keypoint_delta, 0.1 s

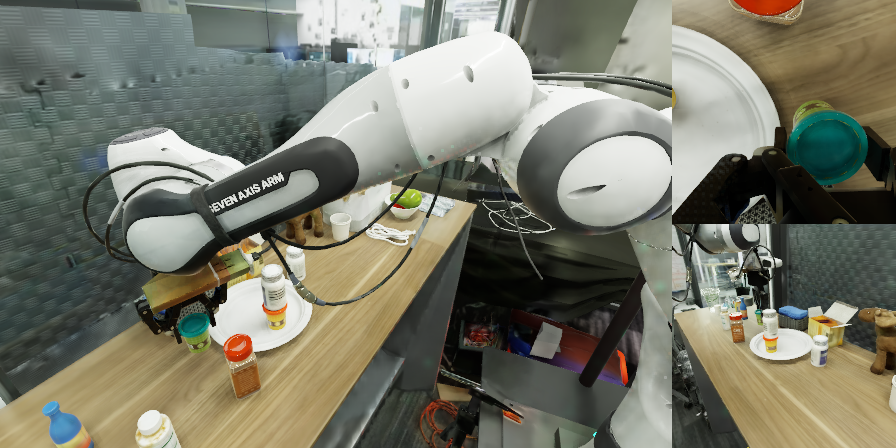R -247 449 420, -1 100 2, -77 0 -64, 51. Camera 530, 0 49 87, 100 0 0

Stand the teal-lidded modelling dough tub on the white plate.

R502483546473501470535501521
